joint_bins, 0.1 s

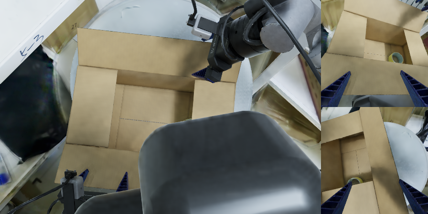R joints -35 -50 25 -106 -75 76 -112, 382 -122 289, 15 55 -82, 89 -44 -14, 101. L joints 64 42 -20 -145 8 9 73, 139 159 264, 71 -38 -60, -25 -92 30, 103. Camera 96 31 1196, 19 -4 -98, -18 -98 0

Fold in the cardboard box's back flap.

124 130 129 135 126 130 125 251 133 131 129 130 129 118 127 255
